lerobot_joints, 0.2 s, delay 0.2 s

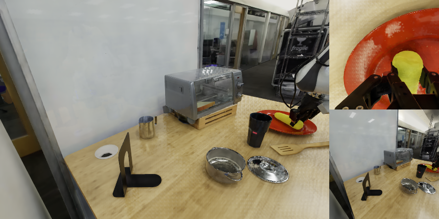R joints -23 18 -12 -138 31 171 -34, 428 -345 27, 22 -13 -97, 53 85 0, 34. Camera 306 563 419, 71 -57 -41, -63 -77 -3
{"j1.pos": -22.5, "j2.pos": 18.2, "j3.pos": -12.3, "j4.pos": -138.5, "j5.pos": 31.4, "j6.pos": 170.8, "j7.pos": -33.7, "grip.pos": 39}

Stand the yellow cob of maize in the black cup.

{"j1.pos": -17.2, "j2.pos": 14.3, "j3.pos": -18.0, "j4.pos": -139.4, "j5.pos": 25.5, "j6.pos": 166.3, "j7.pos": -27.0, "grip.pos": 0}
